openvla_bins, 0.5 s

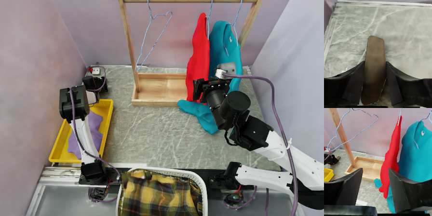R 146 -98 616, -20 -85 50, 98 -17 9, 61. L -392 -150 1155, -2 -55 84, 100 -4 0, 45. Camera 884, -2 -56 -83

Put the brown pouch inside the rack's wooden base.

128 128 128 128 128 128 182 128 125 124 129 127 128 0
